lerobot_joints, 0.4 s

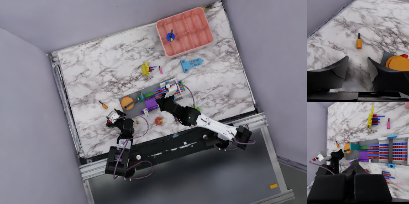R joints 49 85 66 -17 16 48, 299 5 197, 71 40 -58, 8 -87 -49, 0. L joints -27 95 12 53 -55 -25, 305 298 30, 81 51 -29, 53 -85 -1, 59. Camera 228 49 1462, 5 -1 -100, -29 -96 0
{"right_j1.pos": 48.9, "right_j2.pos": 85.3, "right_j3.pos": 66.0, "right_j4.pos": -17.3, "right_j5.pos": 16.3, "right_j6.pos": 47.7, "right_grip.pos": 0, "left_j1.pos": -26.7, "left_j2.pos": 94.8, "left_j3.pos": 12.2, "left_j4.pos": 52.6, "left_j5.pos": -54.7, "left_j6.pos": -25.3, "left_grip.pos": 66}

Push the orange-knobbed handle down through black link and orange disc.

{"right_j1.pos": 48.9, "right_j2.pos": 85.3, "right_j3.pos": 66.0, "right_j4.pos": -17.3, "right_j5.pos": 16.3, "right_j6.pos": 47.7, "right_grip.pos": 0, "left_j1.pos": -26.3, "left_j2.pos": 95.5, "left_j3.pos": 11.8, "left_j4.pos": 56.5, "left_j5.pos": -54.7, "left_j6.pos": -23.7, "left_grip.pos": 67}
